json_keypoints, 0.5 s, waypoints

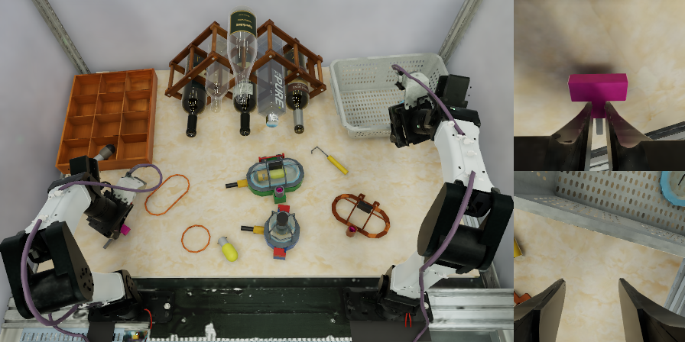R 399 -374 151, 62 19 -76, 35 -94 5, 50. L 183 374 29, 12 -8 -99, -53 -85 1, 12. Camera -153 -37 957, 48 4 -87, 0 -100 -4
{"right": {"points": [323.9, -396.3, 241.8, 386.5, -340.7, 149.0, 411.0, -406.4, 152.7]}, "left": {"points": [169.4, 383.0, 147.6, 174.9, 360.2, 28.9, 191.6, 387.1, 28.7]}}

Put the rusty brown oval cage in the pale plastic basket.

{"right": {"points": [263.2, -376.4, 227.2, 296.2, -310.5, 127.9, 333.1, -357.2, 127.1]}, "left": {"points": [168.8, 383.3, 177.7, 178.3, 365.1, 59.1, 188.8, 382.1, 59.0]}}
